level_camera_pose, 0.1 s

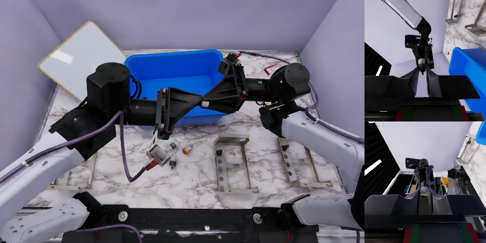R 63 388 264, -99 -11 -3, -11 99 -4, 23. L 31 384 250, 98 19 1, -19 97 17, 21. Camera 715, 1 89 47, 100 -1 0
R516597316401489497489599496023 L508596313598519501481597517021

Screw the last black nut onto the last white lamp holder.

R516599315401490497490599487017 L508599312598519501481596519000
